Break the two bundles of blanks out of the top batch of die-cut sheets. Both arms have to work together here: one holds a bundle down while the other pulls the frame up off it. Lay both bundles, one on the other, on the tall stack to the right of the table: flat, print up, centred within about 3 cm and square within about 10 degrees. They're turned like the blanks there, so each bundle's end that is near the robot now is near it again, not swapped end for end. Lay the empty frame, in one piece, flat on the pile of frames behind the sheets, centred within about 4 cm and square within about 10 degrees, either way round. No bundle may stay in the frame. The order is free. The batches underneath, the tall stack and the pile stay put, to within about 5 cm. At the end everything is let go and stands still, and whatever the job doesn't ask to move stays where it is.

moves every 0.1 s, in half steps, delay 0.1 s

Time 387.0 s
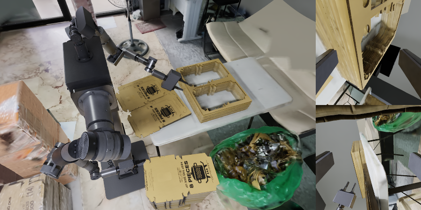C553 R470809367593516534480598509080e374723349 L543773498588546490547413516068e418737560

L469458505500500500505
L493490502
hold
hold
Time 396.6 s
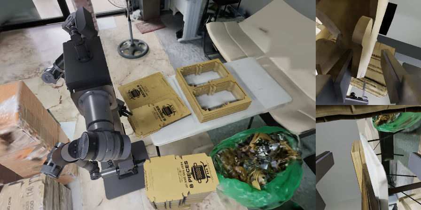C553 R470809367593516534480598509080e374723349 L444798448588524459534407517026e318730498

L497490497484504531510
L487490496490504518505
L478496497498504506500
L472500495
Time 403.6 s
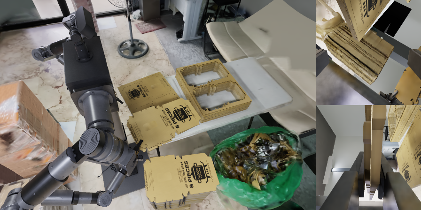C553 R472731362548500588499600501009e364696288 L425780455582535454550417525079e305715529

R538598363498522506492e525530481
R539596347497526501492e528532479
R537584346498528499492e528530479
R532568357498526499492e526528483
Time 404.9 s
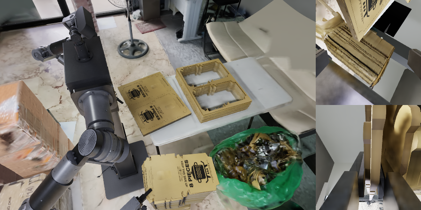C553 R483759312572504569495600499013e372704282 L425780455582535454550417525079e305715529

R500488500495500534509e480446489
R498488499495498536500e483444486
R503486499493500535514
R500488500495500536513
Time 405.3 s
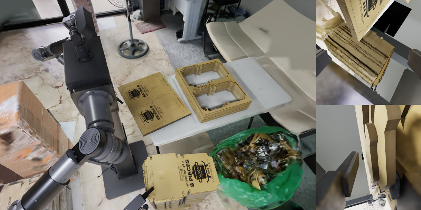C553 R484757312569521569474597497025e369695278 L425780455582535454550417525079e305715529

R498488499495498536516
R497488501494498538513
R487492502495498523505e514444469
R475498498498496508500e492478504
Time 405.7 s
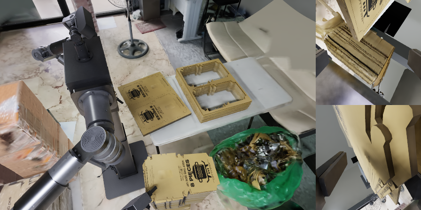C553 R485754312560543567447585493052e373677266 L425780455582535454550417525079e305715529

R475500494
R475502494
R473500493
R473500493
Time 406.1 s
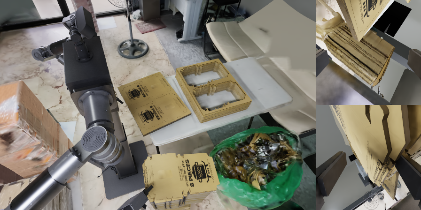C553 R479753313558544569446584492053e371673268 L425780455582535454550417525079e305715529

R473502493
R473502493
R465474493499502502512
R456446492499502502512
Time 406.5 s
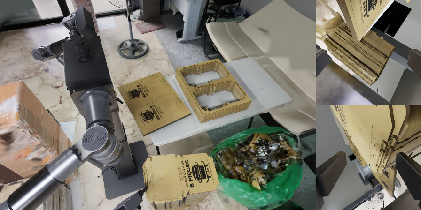C553 R473752311558544569446584492057e367669272 L425780455582535454550417525079e305715529

R451428490499502502519e466424552
R451420488499502502516e468422561
R471454491
R489490494
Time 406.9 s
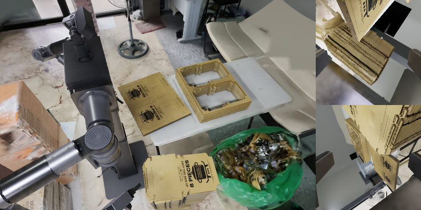C553 R465739310558544569446584492080e362657280 L425780455582535454550417525079e305715529

hold
hold
hold
hold
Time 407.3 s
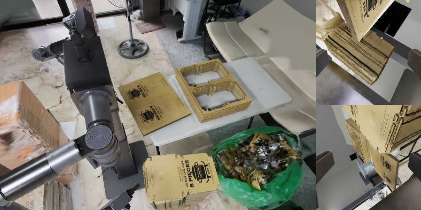C553 R464737309559544568446584492080e361655281 L425780455582535454550417525079e305715529

hold
hold
hold
hold
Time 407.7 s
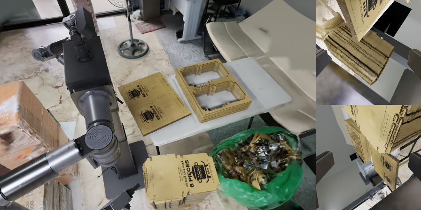C553 R464737309559544568446584492080e361655281 L425780455582535454550417525079e305715529

hold
hold
hold
hold
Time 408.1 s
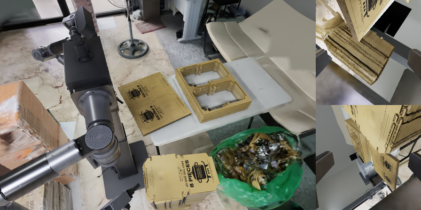C553 R464737309559544568446584492080e361655281 L425780455582535454550417525079e305715529

done
